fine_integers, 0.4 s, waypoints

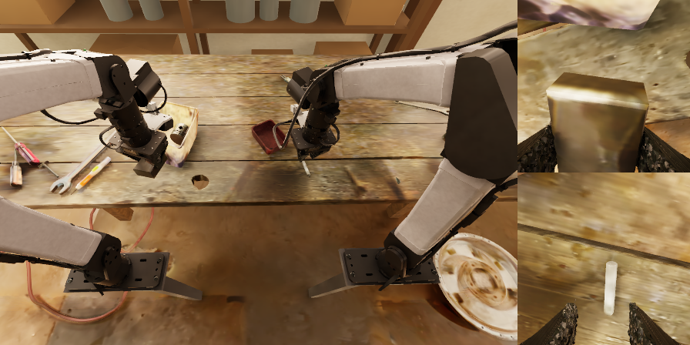R 283 -148 54, 3 1 -100, 23 -97 -1, 34. L 244 261 95, 1 9 -100, -31 -95 -9, 49. Camera -89 0 555, 54 -2 -84, -2 -100 1
28287,-14797,5441,-31097,-3559,-439,3419,24424,26094,9454,-30175,4759,40,4868

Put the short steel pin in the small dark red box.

27836,-15260,3111,-31159,-3428,-124,3884,24196,26474,6770,-29693,4053,-1396,592
